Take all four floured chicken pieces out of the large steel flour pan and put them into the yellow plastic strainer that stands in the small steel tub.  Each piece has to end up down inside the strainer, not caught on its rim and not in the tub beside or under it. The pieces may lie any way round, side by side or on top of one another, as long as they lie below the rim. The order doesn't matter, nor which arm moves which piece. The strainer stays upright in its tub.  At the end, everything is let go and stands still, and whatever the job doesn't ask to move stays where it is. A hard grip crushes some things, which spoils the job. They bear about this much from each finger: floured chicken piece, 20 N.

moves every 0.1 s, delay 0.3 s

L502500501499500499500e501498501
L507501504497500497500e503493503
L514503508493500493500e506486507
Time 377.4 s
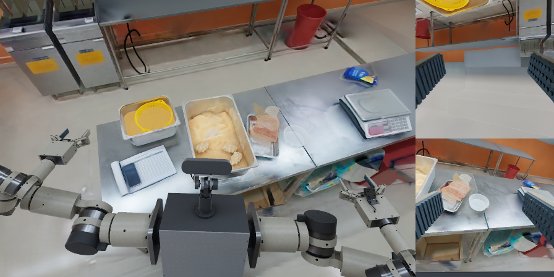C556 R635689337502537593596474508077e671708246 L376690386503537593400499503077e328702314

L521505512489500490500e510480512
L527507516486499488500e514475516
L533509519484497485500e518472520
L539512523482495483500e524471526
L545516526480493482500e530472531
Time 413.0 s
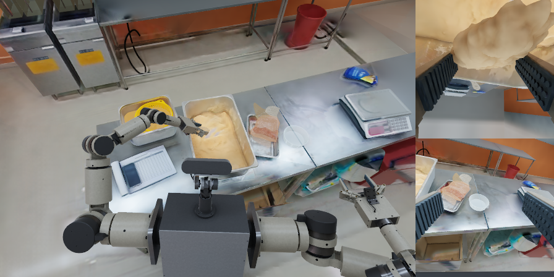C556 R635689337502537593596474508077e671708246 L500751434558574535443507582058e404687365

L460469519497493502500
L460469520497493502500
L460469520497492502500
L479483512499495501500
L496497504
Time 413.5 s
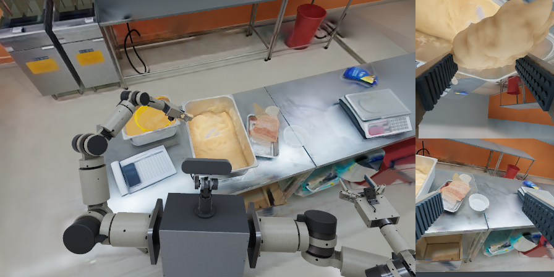C556 R635689337502537593596474508077e671708246 L478734443550578537432509572058e400682363

hold
hold
hold
L489512507498497500500e496506504
L460545522494490500500e484522512
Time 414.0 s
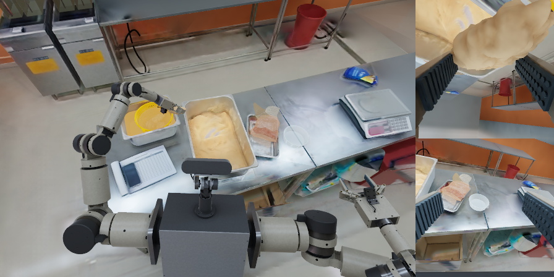C556 R635689337502537593596474508077e671708246 L470728448546580539428509568058e401685364

L428582531489482501500e471539519
L412603524486479502500e467548518
L416600512487481502500e469546513
L443570502490488502500e480532507
L479527499496496501500e495513503
L496505500
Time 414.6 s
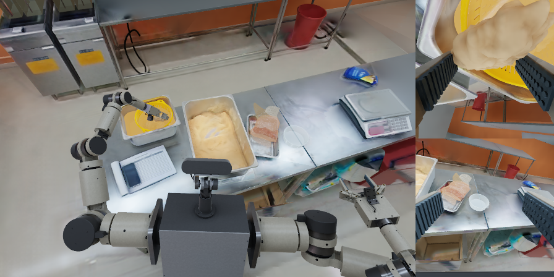C556 R635689337502537593596474508077e671708246 L439765460534587536412516544058e391699370

hold
hold
hold
L500499500500500500518
L500498500500500500518
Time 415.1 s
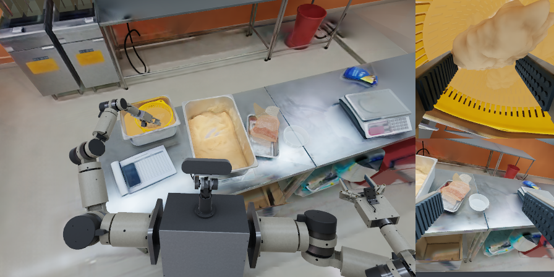C556 R635689337502537593596474508077e671708246 L429777460530589533409517537058e387706372

L498490498500500500513
L496482495
L492470491
L490460489
L489457488
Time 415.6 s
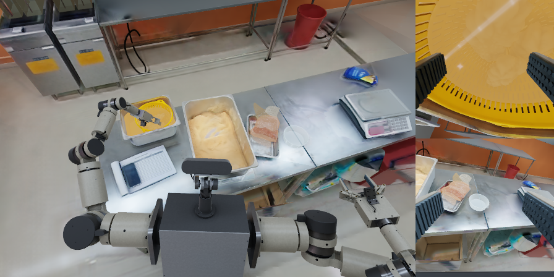C556 R635689337502537593596474508077e671708246 L428774459530589533409517537075e386703371

L488458487
L493476493
L498494499
hold
hold
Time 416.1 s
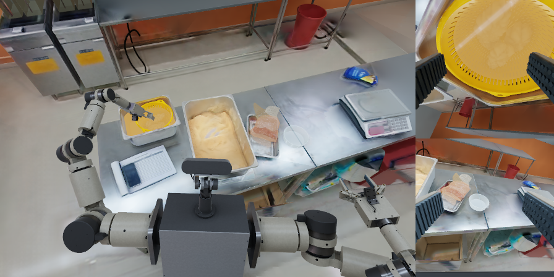C556 R635689337502537593596474508077e671708246 L423755453530589533409517537075e381692366

hold
hold
hold
hold
hold
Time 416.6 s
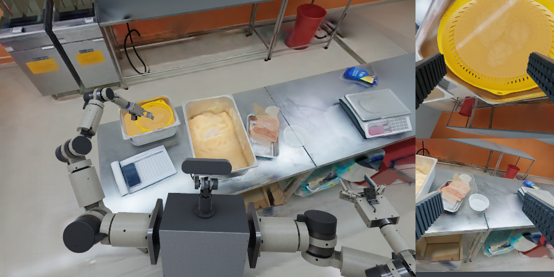C556 R635689337502537593596474508077e671708246 L422754453530589533409517537075e381691365

hold
hold
hold
hold
hold
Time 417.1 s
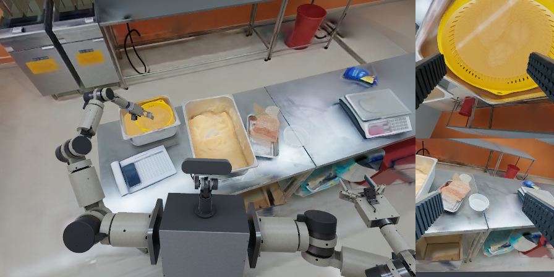C556 R635689337502537593596474508077e671708246 L422754453530589533409517537075e381691365

hold
hold
hold
hold
hold
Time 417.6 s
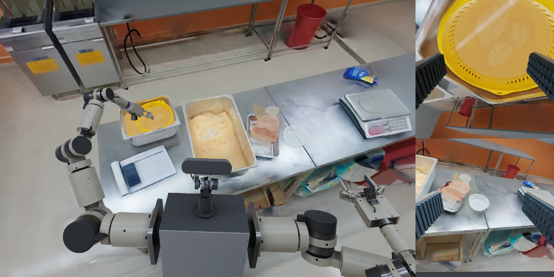C556 R635689337502537593596474508077e671708246 L422754453530589533409517537075e381691365

done
